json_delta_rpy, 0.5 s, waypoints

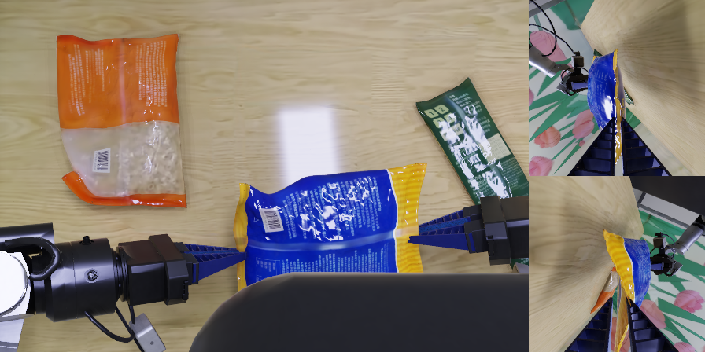R 221 -172 106, -11 92 -37, -49 28 83, 20. L 198 55 109, 11 -92 -37, 41 38 -83, 9. Camera 142 22 870, 20 0 -98, -1 -100 0

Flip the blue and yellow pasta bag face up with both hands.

{"right": {"position": {"x": 0.0, "y": 0.0, "z": 34.0}, "rotation": {"roll": 5.8, "pitch": -36.4, "yaw": 11.2}, "grip": 0.00}, "left": {"position": {"x": 0.0, "y": 2.0, "z": 32.0}, "rotation": {"roll": 4.6, "pitch": -36.3, "yaw": -14.7}, "grip": 0.00}}
